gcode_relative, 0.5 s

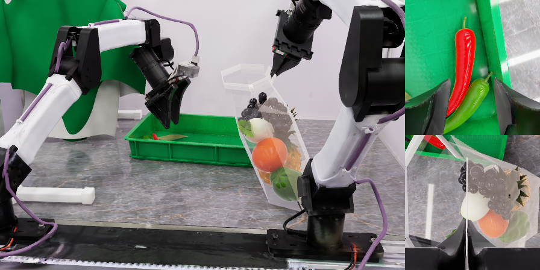R 231 -217 281, 67 31 -67, 9 -94 -34, 1. L 409 30 104, -24 -58 -78, -95 29 8, 47. Camera -733 -149 489, 93 8 -35, 9 -100 0

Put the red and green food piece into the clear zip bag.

T1 G91 G1 X0.0 Y0.0 Z0.0 A0.0 B0.0 C0.0 S0.0
T2 G91 G1 X6.8 Y0.8 Z-13.6 A0.0 B-0.1 C-0.5 S46.9
